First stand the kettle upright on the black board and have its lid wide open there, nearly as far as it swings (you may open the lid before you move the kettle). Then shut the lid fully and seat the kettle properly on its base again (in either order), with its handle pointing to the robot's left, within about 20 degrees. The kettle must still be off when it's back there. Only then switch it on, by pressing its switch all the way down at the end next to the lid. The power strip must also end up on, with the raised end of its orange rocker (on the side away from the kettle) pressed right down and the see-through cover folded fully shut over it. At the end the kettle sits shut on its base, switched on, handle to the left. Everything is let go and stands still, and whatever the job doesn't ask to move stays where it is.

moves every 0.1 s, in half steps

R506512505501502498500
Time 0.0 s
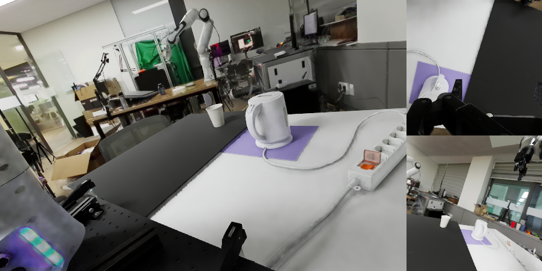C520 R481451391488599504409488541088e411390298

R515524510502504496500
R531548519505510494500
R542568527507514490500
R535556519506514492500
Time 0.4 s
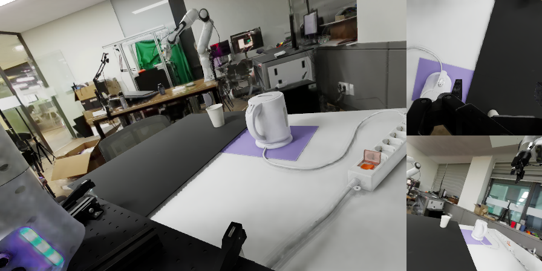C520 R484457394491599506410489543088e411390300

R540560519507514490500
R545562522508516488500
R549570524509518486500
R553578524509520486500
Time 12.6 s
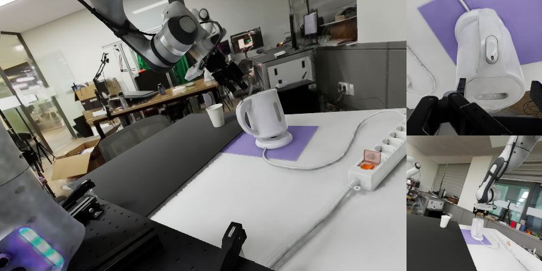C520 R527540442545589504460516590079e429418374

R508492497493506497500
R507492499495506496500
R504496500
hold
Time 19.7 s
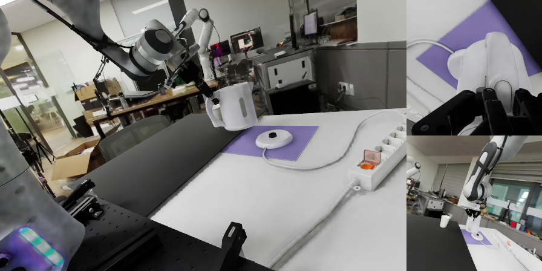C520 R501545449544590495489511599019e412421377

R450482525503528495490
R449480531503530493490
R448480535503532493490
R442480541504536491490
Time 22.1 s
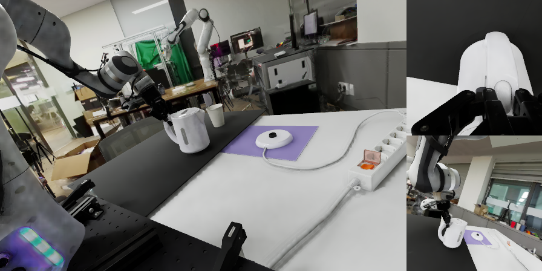C520 R452558465537591480545502589019e390438381

R513508520503506495490
R511510519503504495490
R511508519503504495490
R511508519503504495490
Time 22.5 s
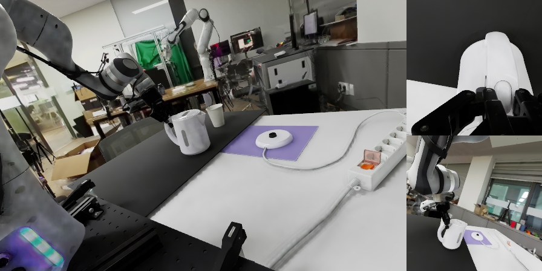C520 R452560465536591480545502589019e390439382

R513510520503504495490
R513512520503504495490
R514508518503504495490
R514506518503504495490
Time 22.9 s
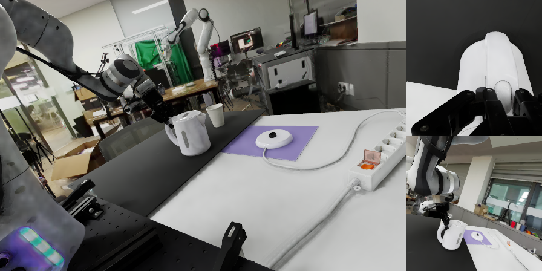C520 R452561465536591480545502589019e391440382

R514506518503504495490
R514506518503504495490
R512506517503504495490
R512506517503504495490
R511504514501504494490
R510504512
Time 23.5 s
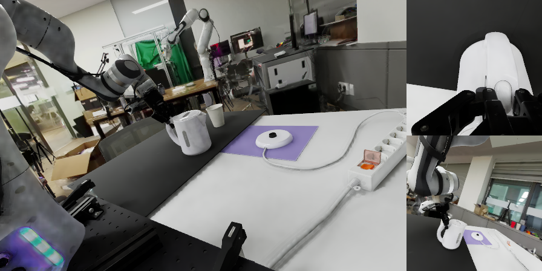C520 R453561467537591480547500588019e391441383

R506504505
hold
R502500496
R501498494
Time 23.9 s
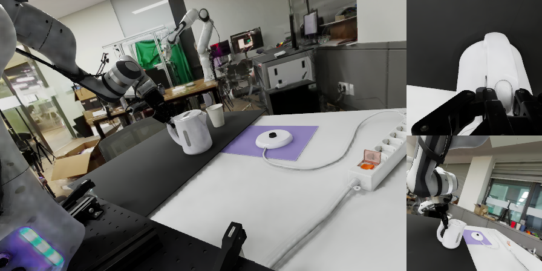C520 R454562468538590481547499588019e391442384

R501498494
R502498492
R502498492
R499498493
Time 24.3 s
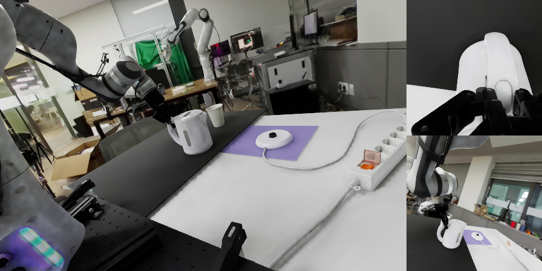C520 R454562468539590480547499588019e391443384

R499496493
R498496495
R497496496
R497496496
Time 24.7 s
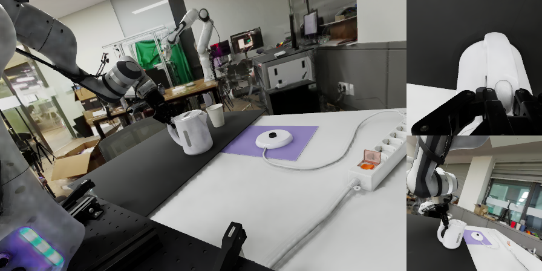C520 R454562468539590479547500588019e391443384

R496496498
R496496498
R496496498
R496496498
R496496498
R496496498500500500539
R496496498500500500539
R496496498500500500539
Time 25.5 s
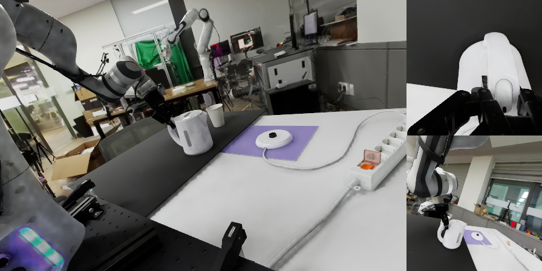C520 R454562468539590479547500588032e391443384

R498496499502500501530
R499500497500500500521
R501502498500500500512
R502502496
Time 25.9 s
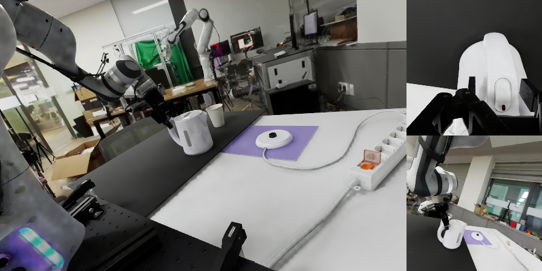C520 R453561468539590479547500588058e391442384

R502502496
R502502496
R502502496
hold
hold
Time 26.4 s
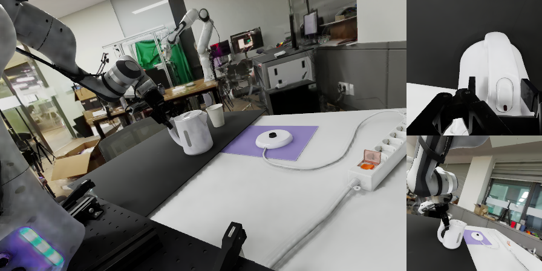C520 R454561467539590479547500588058e391442384

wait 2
R499484502
R498468504
R496436503
R491410500
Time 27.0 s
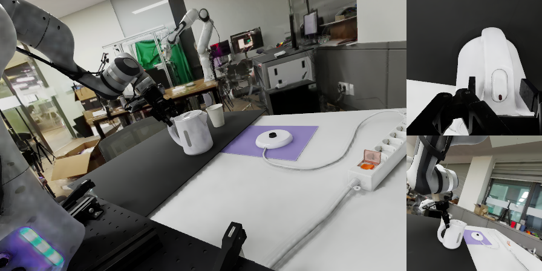C520 R454557468540590480547499588058e391440383

R499412493497482507500
R506426487494468513500
R517456479489454517500
R525478481491448518500
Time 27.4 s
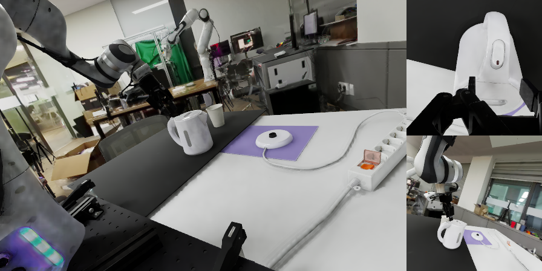C520 R455546467539590482535504594058e392432379

R529494485493444519500
R528502489493442519500
R524502492492442521500
R522498495494442522500
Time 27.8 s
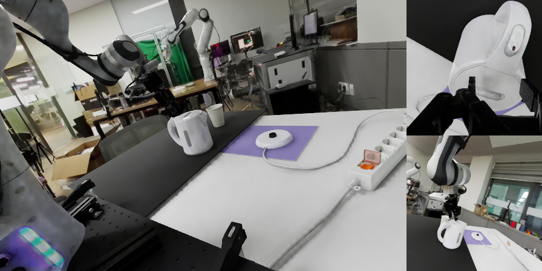C520 R461546464536592487509511599058e397426377

R521496497494442522500
R523494498497442521500
R523492498497442521500
R524492496495440520500
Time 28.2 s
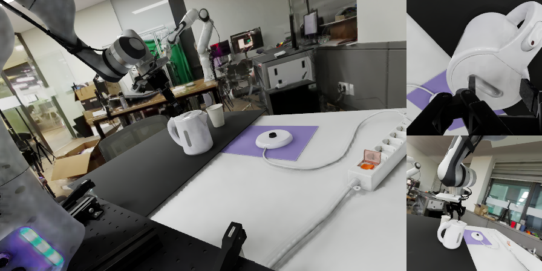C520 R465546463531595491481515597058e404422376

R524492496495440520500
R526492497496442518500
R528492498498442519500
R529492496498442519500
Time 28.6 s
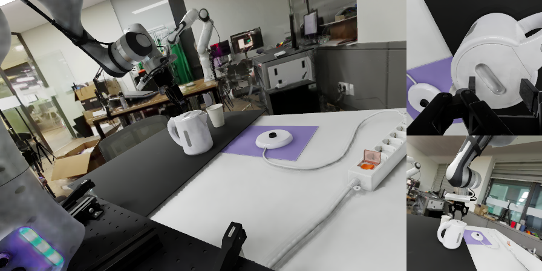C520 R468546461524597495453516587058e411418374

R530492497496442518500
R530492497497442516500
R530492497497442516500
R530494497497444516500
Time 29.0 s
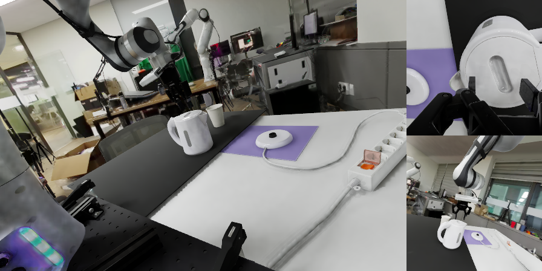C520 R473545459517598496430515570058e419416373

R523494498498460513500
R521494499499464511500
R518494500499464511500
R516496499497464512500
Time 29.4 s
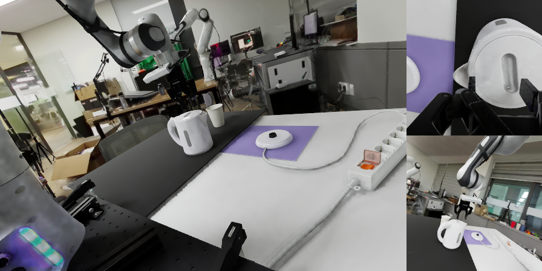C520 R475545459513599498418512555058e424415371

R520496496497466512500
R521496497497466512500
R517494502497476510500
R516494503497480510500
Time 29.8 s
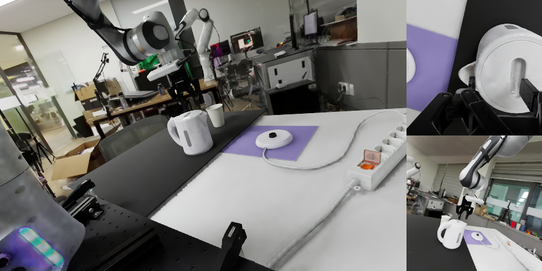C520 R478545457510599497410510543058e427414371

R514494507498482508500
R512494508499486506500
R509496509499490506500
R508496511500494504500
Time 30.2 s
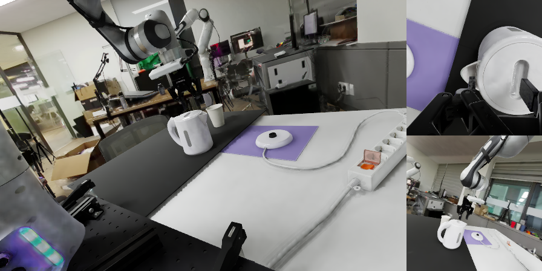C520 R478545456508600497408509538058e428414370

R508496511
R508496511
R508496511
R509496509
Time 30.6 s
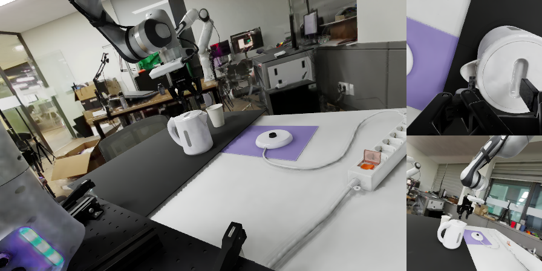C520 R479544457508600497407508536058e429414370

R506500505
R503502504
R498506504
R496506503
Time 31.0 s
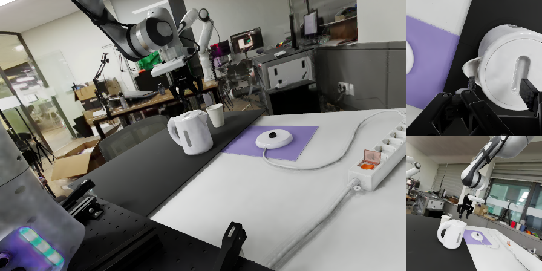C520 R479543457507600497407507536058e430414370

R498506504
R501506503
R501504503
R501504503
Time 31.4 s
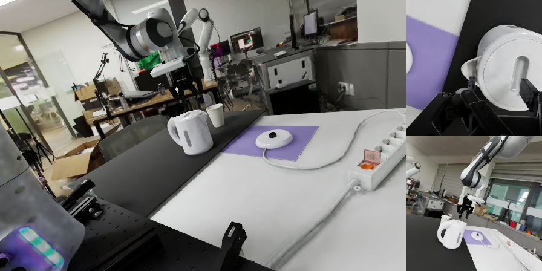C520 R479544458507600497407507536058e430415370

hold
hold
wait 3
R501520498499504497500
R499536497497508496500
